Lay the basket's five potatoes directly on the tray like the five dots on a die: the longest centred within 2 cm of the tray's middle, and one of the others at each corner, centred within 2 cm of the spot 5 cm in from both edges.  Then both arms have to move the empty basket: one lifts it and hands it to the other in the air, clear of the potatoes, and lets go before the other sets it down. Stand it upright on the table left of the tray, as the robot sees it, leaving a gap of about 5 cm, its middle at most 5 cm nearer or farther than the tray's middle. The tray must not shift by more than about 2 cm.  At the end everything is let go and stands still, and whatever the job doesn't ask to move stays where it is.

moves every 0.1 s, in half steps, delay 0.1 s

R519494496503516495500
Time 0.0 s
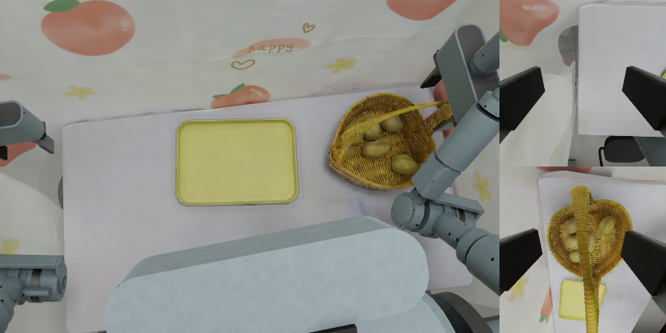C579 R591712328500600499518499402088e572697271 L383719304499600498599501516088e388695240

R540486494507532487500 L501506496
R555486482506544479492 L501506496
R560490473507552475492e526516483 L501504496
R550502465505546476489e526522471
R540512463502536480491
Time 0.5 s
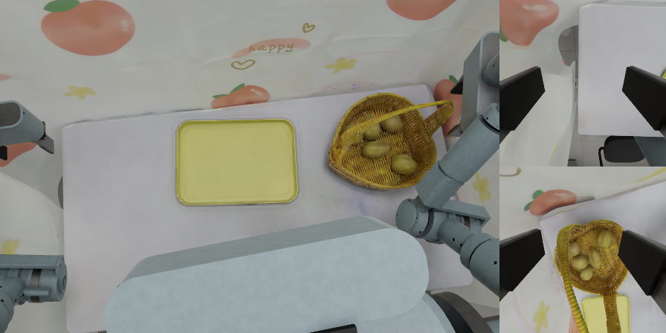C579 R605710321518598501478505403077e575700264 L383719304499600498599501516088e388695240

R527536446500534480484
R519558428498534477486
R497580426500514480481e503532364
R479592431503498484485e516528342
R460592453508474491487
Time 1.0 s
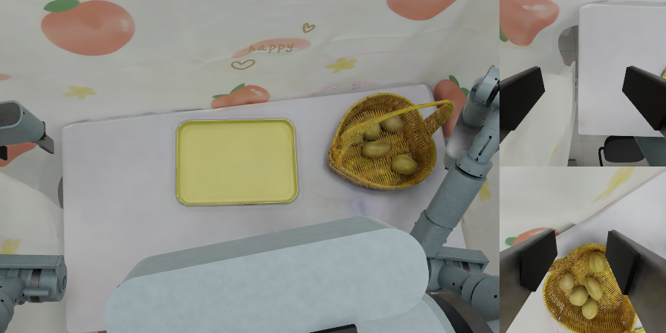C579 R607727305534594498460513409050e577705240 L383719304499600498599501516088e388695240

R444586476513456498490
R439570500513448505495e558502383
R436562514511442508500e578502416
R443550529508442510500
R440544533504446513500
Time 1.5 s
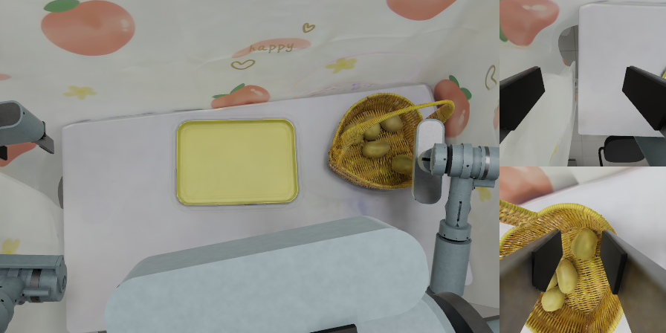C579 R591746306523595523506522403041e587707211 L383719304499600498599501516088e388695240

R452534535502458511506
R459530532500464508506
R478516520499480504500
R494502507
R499498504
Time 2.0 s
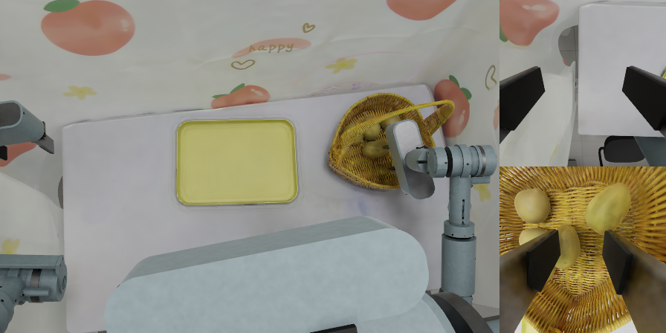C579 R582752312509596527529524407046e594708211 L383719304499600498599501516088e388695240

R499498504
R499498504
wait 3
R486512518501498506500
R473522533502494511500
R474532529500494510500
R477538522498496508500
R487538516
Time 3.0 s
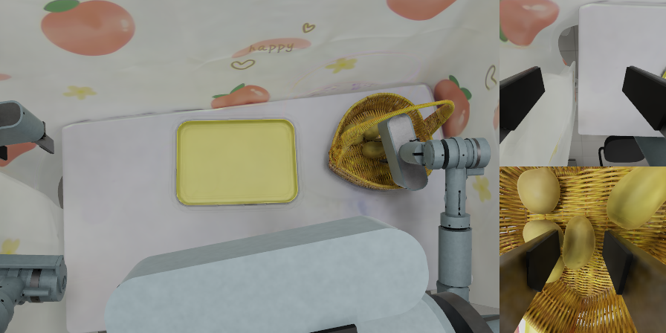C579 R577758318502596528531526409046e594708214 L383719304499600498599501516088e388695240

R491538513
R495522505498500500495
R500504500498500500495
R500498500500500500491
R500500500500500500491
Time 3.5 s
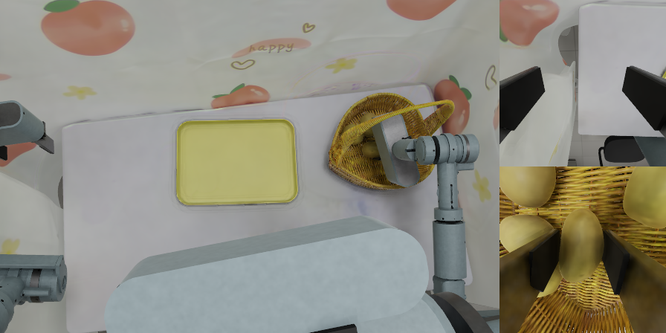C579 R576763320501596527531526408043e593708215 L383719304499600498599501516088e388695240

R500500500500500500491
R500500500500500500505
hold
hold
hold
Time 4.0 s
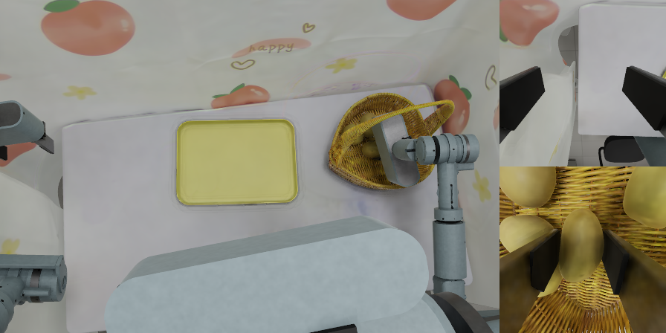C579 R576763320501596527531526409042e594708214 L383719304499600498599501516088e388695240

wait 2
R506476481
R509450463500496500500
R505432446497488504500
R499420436495482505500
R483430443495474505500
R471444453493470505500
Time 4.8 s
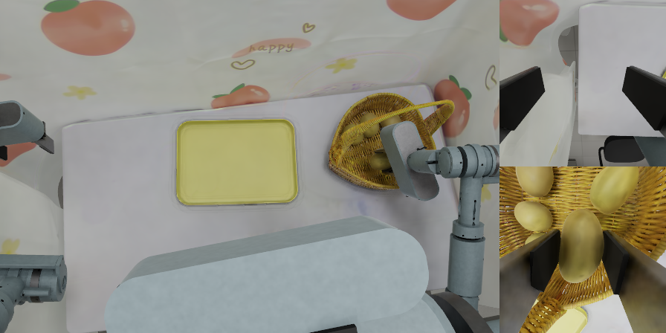C579 R575746306495597524543524413042e596708212 L383719304499600498599501516088e388695240

R457460459491466504500
R446464467493462505500
R417472465491454504500
R395478466491450502500
R376490477496454501500
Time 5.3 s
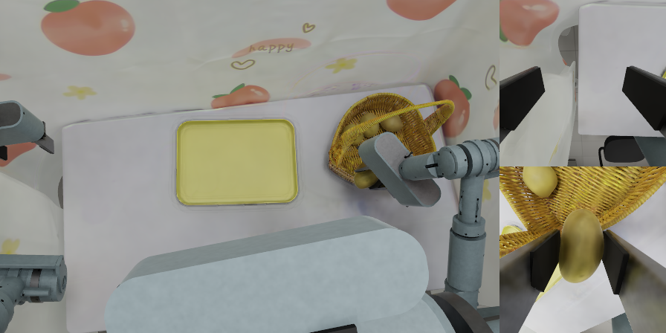C579 R556737295485598510573518434042e594709219 L383719304499600498599501516088e388695240

R369502490500458500500
R366514506504462501500
R368522518508468502500
R374530528508474502500
R376536538510476502500
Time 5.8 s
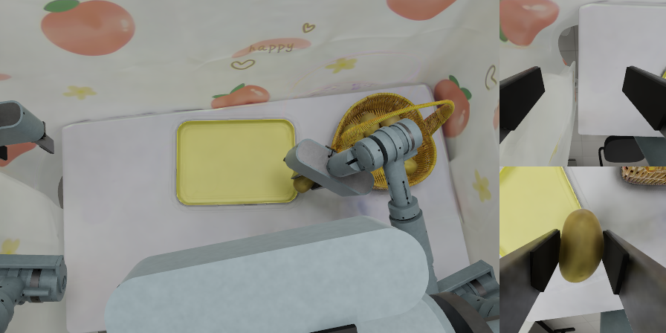C579 R521742297481598508590521461042e583709230 L383719304499600498599501516088e388695240

R381540545510478502500
R384544548510480502500e468490559
R403548544510484502500e481492555
R420550541510486502500
R445550528506490501500
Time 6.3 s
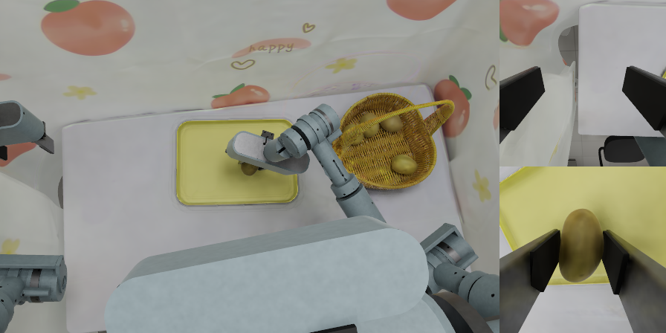C579 R494755309477596514595525479042e574707241 L383719304499600498599501516088e388695240

R466544516
R484532507
R496522501e518504520
R500510500500498500515e519504518
R502502502502498500515
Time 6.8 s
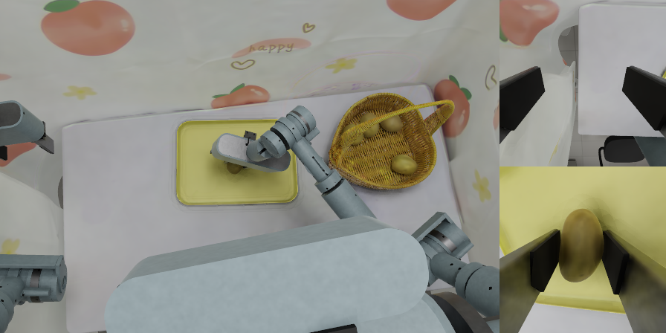C579 R489763311476596514595526482052e573706245 L383719304499600498599501516088e388695240

R500500500500500500505
hold
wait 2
R502474498
R507448497
R507430497
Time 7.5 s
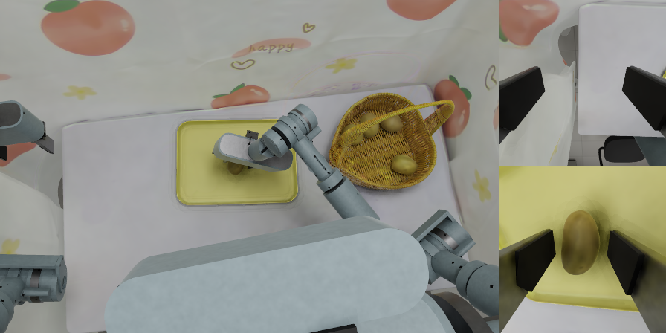C579 R490758311477596514595526482057e574706247 L383719304499600498599501516088e388695240

R509420496
R515436499e511498527
R522460504e523502527
R517484506
R504496503
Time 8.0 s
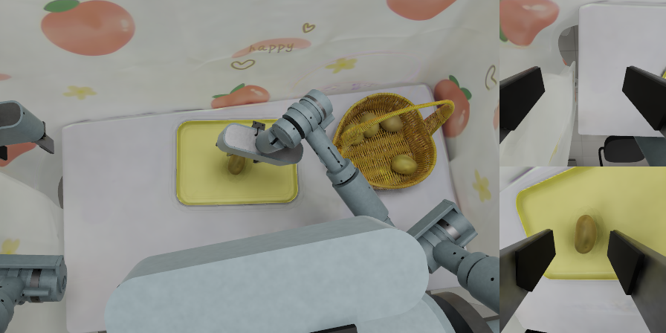C579 R494744310476596514595526482057e575706250 L383719304499600498599501516088e388695240

hold
hold
R513502496500502498500e502502488
R549506488504510491500e509508465
R595508474504520482500e517514434
R635506460502528478500e520514410
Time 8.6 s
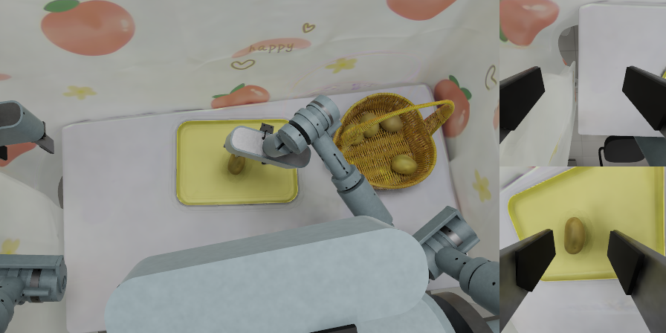C579 R504744308484597518595520476057e577707242 L383719304499600498599501516088e388695240

R668500448504536472500e526512391
R690490430502542470500e528506383
R690482418500544469500e529498386
R673478412498542471500e524492399
R636476423497534477500e518490420
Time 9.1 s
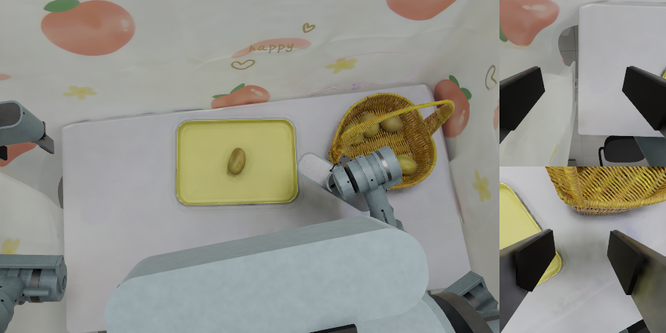C579 R552741290519596519581495442057e583708218 L383719304499600498599501516088e388695240

R579484453498520487500e511492453
R531494480499508496500e506496481
R507500495
hold
hold
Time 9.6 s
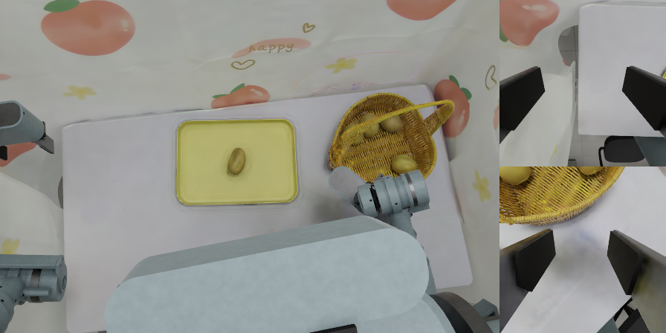C579 R563739284526595515575490435057e585707209 L383719304499600498599501516088e388695240

hold
R509502508504512501495
R519502518507524504495
R533504529511538506491
R542506535513548507491e502502513
R549508540517554507491e508504512
R554510548521556508491
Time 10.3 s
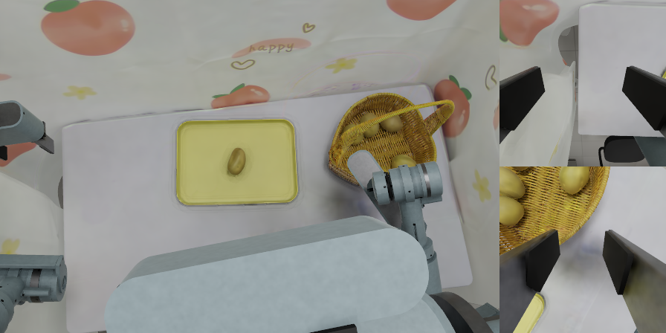C579 R572740292527595517545503411043e584706209 L383719304499600498599501516088e388695240

R557520550524558513491
R555526550527558516491
R549536542522556513491e510498492
R537544538516552511491e509502508
R525534527509538508500
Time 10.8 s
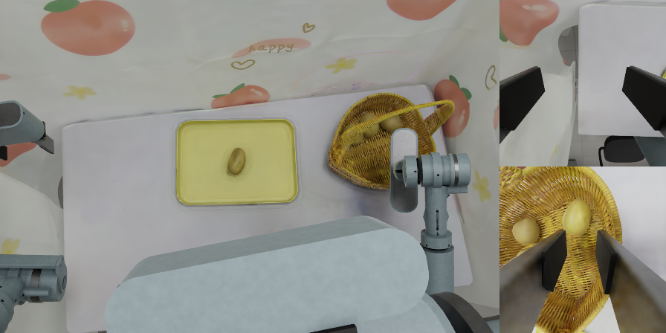C579 R584748305526594523492526404028e585706208 L383719304499600498599501516088e388695240

R514522513499526506500
R503510507499512504500
Re511504506
Re513504505
hold
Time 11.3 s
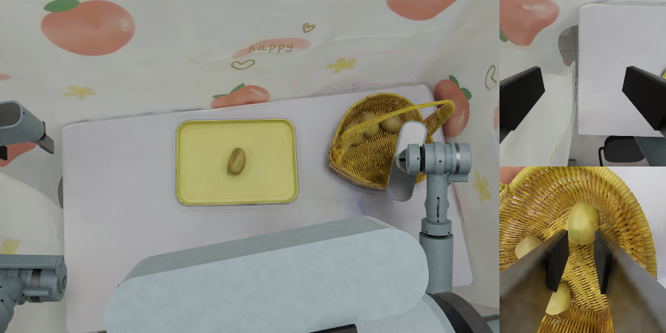C579 R587751307527594520480526406027e584706211 L383719304499600498599501516088e388695240

hold
hold
R505506505495514503513
R510514512493526505513
R511520515493532507517
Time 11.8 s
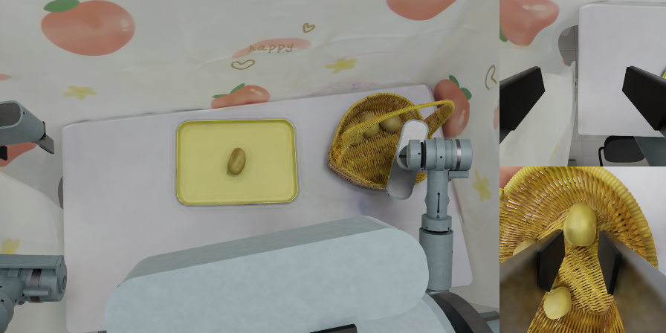C579 R588752308526595515471523407039e583707215 L383719304499600498599501516088e388695240

R514524511490536508513e497506556
R514528509491530506512e511508549
R519532508491524504509
R514534501493516505505
R510534500497508504500
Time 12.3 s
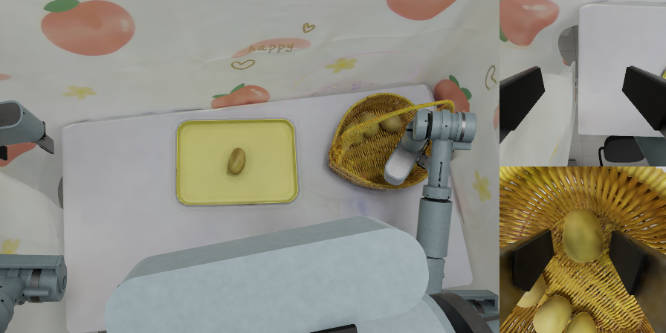C579 R592760310524597501447514416062e581708225 L383719304499600498599501516088e388695240

R506520499498504500491e518504502
R502504500500502500495e516504503
R502500502500500500491
R502500500500500500495
R500500500500500500491
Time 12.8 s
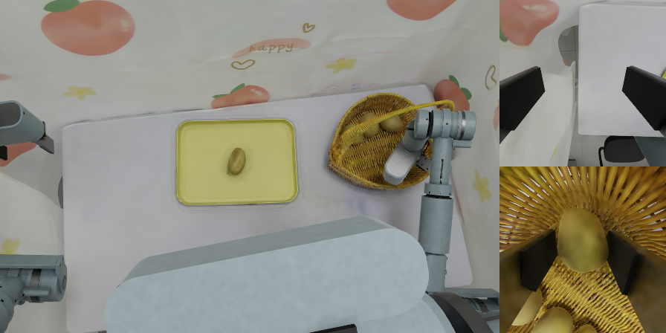C579 R592763310523597500445512417051e583708226 L383719304499600498599501516088e388695240

R500500498500500500491
R500500500500500500491
R500500500500500500495
R500500500500500500495
R500500500500500500495
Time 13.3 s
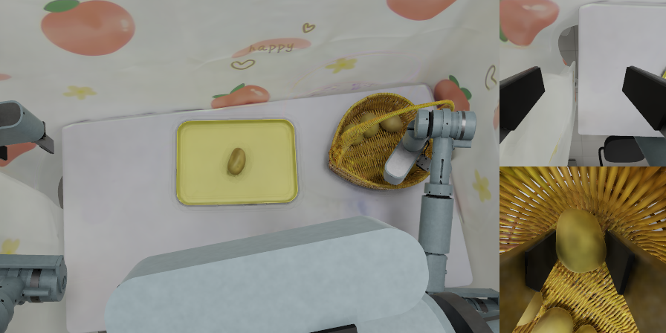C579 R592763310523597500445512417048e582708226 L383719304499600498599501516088e388695240

R500500500500500500505
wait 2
R485472495500498500500
R470444488502496498500
R453428482509488498500
R442424474511482498500e503500476
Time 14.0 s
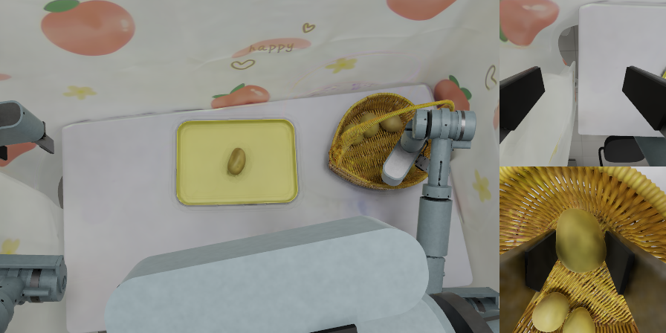C579 R587753308524597503449516415048e582708224 L383719304499600498599501516088e388695240

R431432466513476498500e515502466
R429440467516470499500
R414450462515460499500
R398456459515450499500
R387474471510444500500e519502486
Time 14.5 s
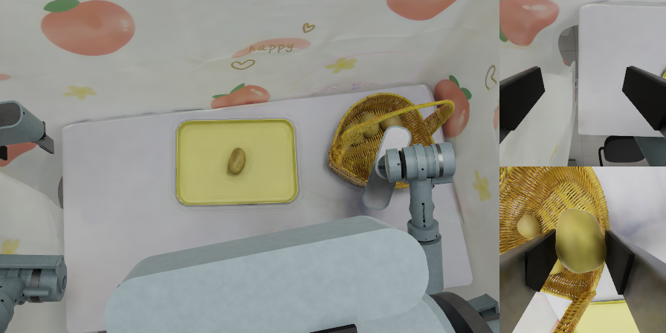C579 R565737298520595523479527406048e583708216 L383719304499600498599501516088e388695240

R378488477504438499500e514506513
R387506502499440496500
R398518522495444495500
R400532549493440494500
R403542568491438494500
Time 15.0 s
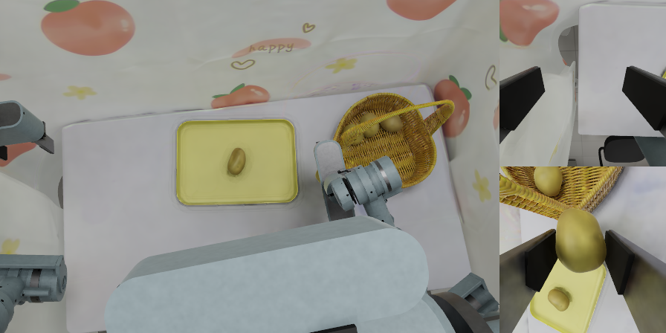C579 R535741300507596529535525410048e582708225 L383719304499600498599501516088e388695240

R413550587491440492500
R424552595492444490500e484490621
R439556590494456491500e488486610
R453558580494464491500
R471554553495476493500
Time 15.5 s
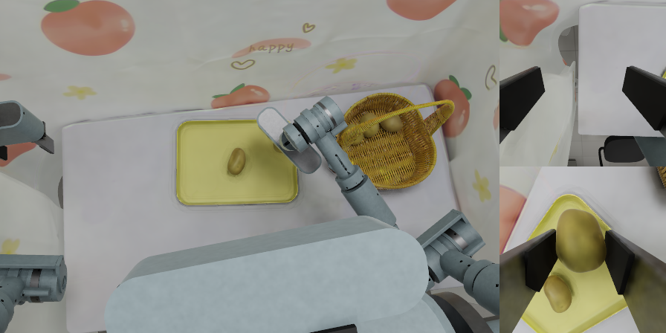C579 R516756322502597523575514435048e578707248 L383719304499600498599501516088e388695240

R483548535498486498500
R491534516500494498500
R499520504
R500510500500500500515
R500504500498500500515e507500507
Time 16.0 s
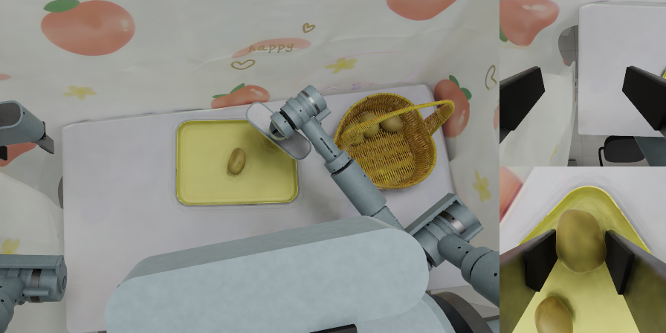C579 R513764327502597523579513439057e577705254 L383719304499600498599501516088e388695240

R500500500500500500505e506500509
hold
hold
hold
R498474498
R499450494
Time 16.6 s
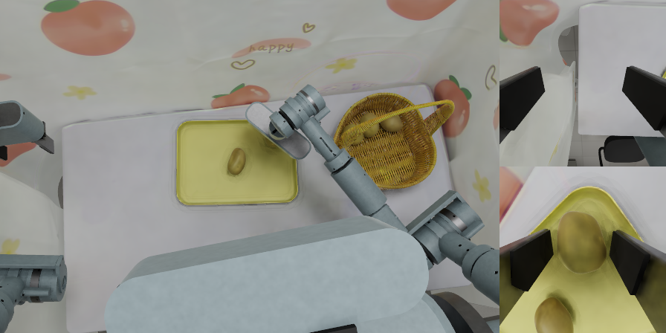C579 R513762326502597522579512439062e577705255 L383719304499600498599501516088e388695240

R499430494
R497418493
R506440499
R516462501
R512480500
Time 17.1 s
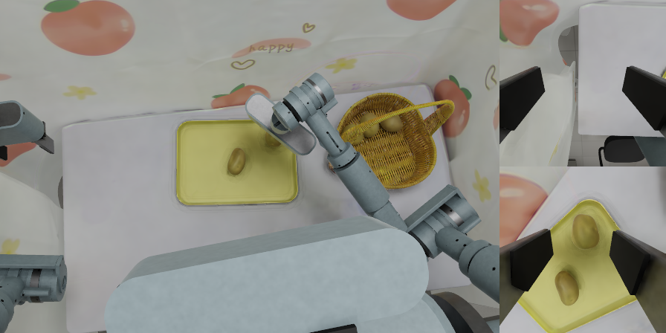C579 R514746325502597522579513440062e576704258 L383719304499600498599501516088e388695240

R504494503
hold
hold
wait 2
R508500489e502504490
R528498465498496498500e508512463
